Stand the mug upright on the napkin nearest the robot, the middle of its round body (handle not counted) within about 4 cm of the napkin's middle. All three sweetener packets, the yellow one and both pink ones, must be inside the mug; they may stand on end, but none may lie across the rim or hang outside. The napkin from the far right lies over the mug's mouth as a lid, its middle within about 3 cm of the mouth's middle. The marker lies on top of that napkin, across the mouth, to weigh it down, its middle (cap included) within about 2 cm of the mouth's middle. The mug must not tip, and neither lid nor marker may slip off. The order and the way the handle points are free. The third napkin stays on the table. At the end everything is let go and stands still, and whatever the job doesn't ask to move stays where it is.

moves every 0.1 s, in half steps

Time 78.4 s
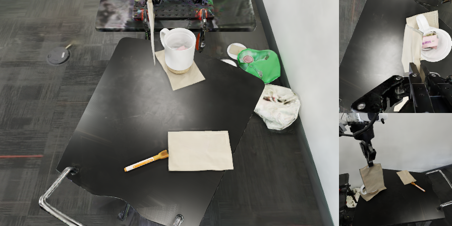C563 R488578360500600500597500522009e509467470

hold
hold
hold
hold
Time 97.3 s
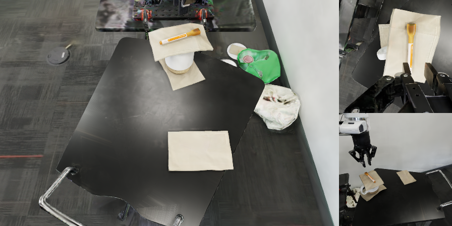C563 R506588364500600503536503407028e509467469

hold
hold
hold
hold
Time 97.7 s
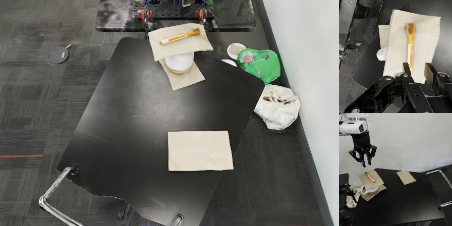C563 R506588364501600503537502407028e509467469

hold
hold
hold
hold
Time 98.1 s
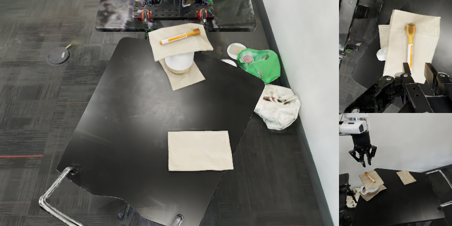C563 R506588364501600503537502407028e509467469

hold
hold
hold
hold
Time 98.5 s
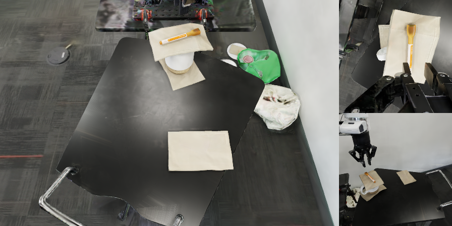C563 R506588364501600503537502407028e509467469

hold
hold
hold
hold
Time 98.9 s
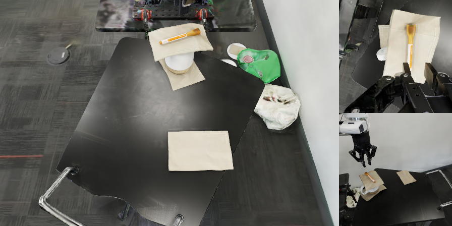C563 R506588364501600503537502407028e509467469

done
